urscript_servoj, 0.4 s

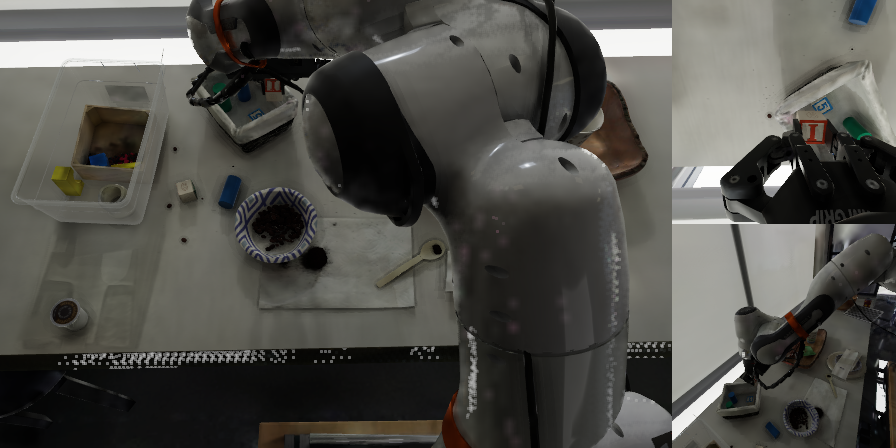R joints 18 37 6 -92 -5 135 24, 664 288 139, 10 5 -99, -4 100 4, 30. Camera -2 171 870, 46 0 -89, -1 -100 -1
servoj([0.3205, 0.6386, 0.1028, -1.6007, -0.0915, 2.3613, 0.4151])
rq_move(168)

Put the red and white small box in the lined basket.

servoj([0.3915, 0.7307, 0.0596, -1.3606, -0.0441, 2.2531, 0.6988])
rq_move(254)
